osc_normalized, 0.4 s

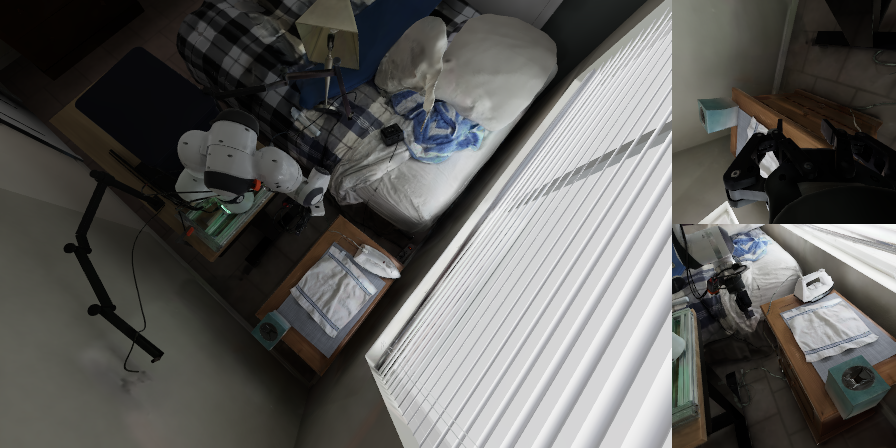R 313 70 377, 7 -63 -77, -20 75 -63, 64. Camera 616 -35 1624, -15 18 -97, 78 62 0

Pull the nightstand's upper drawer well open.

[0.002, -0.096, -0.278, -0.035, -0.108, 0.033, -0.46]
